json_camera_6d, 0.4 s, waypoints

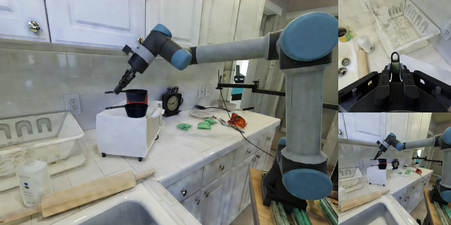R -207 -95 673, -63 77 8, -26 -30 92, 19. Camera 440, 5 -95 -30
{"arm": {"position": [-0.207, -0.095, 0.673], "rotation": [-0.728, -0.562, -0.393, -0.259, -0.305, 0.916], "gripper": 0.019}}

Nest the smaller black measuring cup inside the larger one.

{"arm": {"position": [-0.208, -0.081, 0.676], "rotation": [-0.727, -0.562, -0.394, -0.262, -0.305, 0.916], "gripper": 0.000}}
